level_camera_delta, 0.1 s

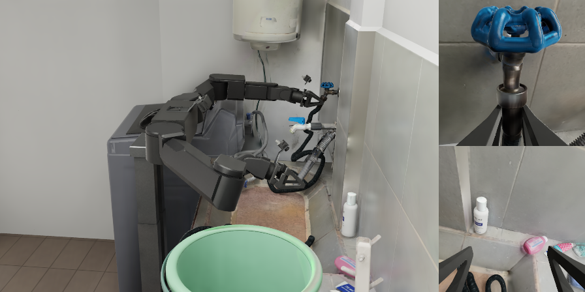R 247 611 1344, 93 34 -12, -3 -26 -96, 90. L 467 555 2110, 96 19 -20, -20 -3 -98, 21. Base. Camera 834, 0 34 94, 100 0 0

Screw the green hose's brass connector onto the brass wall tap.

R500500500500500500501 L500497502503495499479 B500500500
